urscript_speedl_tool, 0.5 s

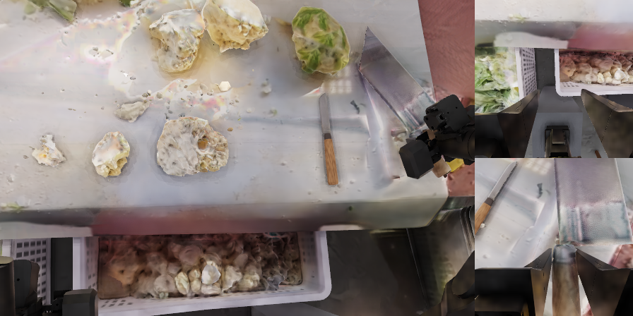R 463 719 232, -20 92 34, 86 0 51, 24. L -200 666 -61, -1 97 25, 100 0 6, 56. Camera 779, 14 96 24, 99 -14 0

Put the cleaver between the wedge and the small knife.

speedl(in_tool([-0.001, 0.001, -0.009, 0.00, 0.00, 0.00]), a=5) # right
rq_move(255) # right
speedl(in_tool([0.000, 0.000, 0.000, 0.00, 0.00, 0.00]), a=5) # left
rq_move(89) # left
